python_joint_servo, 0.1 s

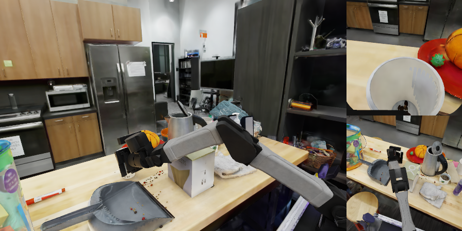R joints 31 149 122 3 28 11, 622 293 39, 93 2 -36, 2 -100 1, 63. Camera 5 548 449, 74 -62 -27, -65 -76 -4
arm.servo_j([0.545, 2.606, 2.126, 0.061, 0.489, 0.200])
arm.gripper.move(0.063)

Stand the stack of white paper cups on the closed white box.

arm.servo_j([0.546, 2.579, 2.143, 0.018, 0.489, 0.201])
arm.gripper.move(0.059)
